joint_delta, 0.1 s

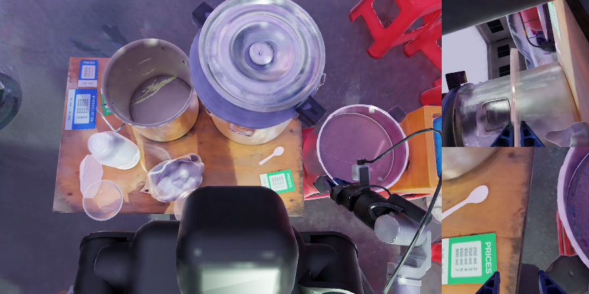R joints 45 -39 -33 -132 -81 61 -108, 200 -360 162, 55 30 -78, 14 -95 -28, 31. L joints 25 24 -13 -56 137 94 -6, 54 128 83, 40 -91 5, 27 7 -96, 7. Camera 126 -6 1151, 18 0 -98, 0 -100 0

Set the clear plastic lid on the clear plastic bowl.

R500500500500500500500501 L591513586497600542437493
